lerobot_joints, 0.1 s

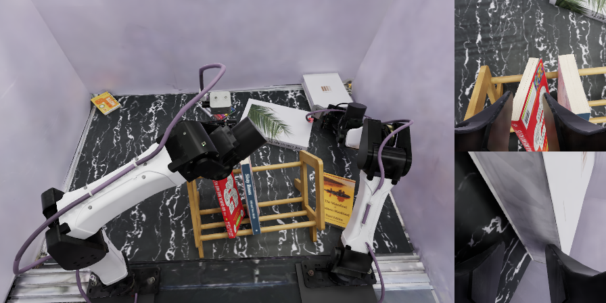R joints -16 131 74 30 -14 -82, 573 -458 30, 90 -1 -45, 43 -26 87, 42. L joints -65 97 110 -73 -47 -53, 247 20 298, 80 1 -60, 1 -100 1, 31. Camera -119 4 830, 56 -1 -83, -4 -100 -2
{"right_j1.pos": -15.7, "right_j2.pos": 131.1, "right_j3.pos": 73.9, "right_j4.pos": 29.7, "right_j5.pos": -13.6, "right_j6.pos": -81.6, "right_grip.pos": 45, "left_j1.pos": -65.3, "left_j2.pos": 97.3, "left_j3.pos": 109.5, "left_j4.pos": -73.2, "left_j5.pos": -46.9, "left_j6.pos": -53.2, "left_grip.pos": 34}

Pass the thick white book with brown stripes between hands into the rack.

{"right_j1.pos": -15.3, "right_j2.pos": 131.8, "right_j3.pos": 70.3, "right_j4.pos": 39.4, "right_j5.pos": -15.7, "right_j6.pos": -84.5, "right_grip.pos": 78, "left_j1.pos": -65.3, "left_j2.pos": 97.3, "left_j3.pos": 109.5, "left_j4.pos": -73.2, "left_j5.pos": -46.9, "left_j6.pos": -53.2, "left_grip.pos": 34}
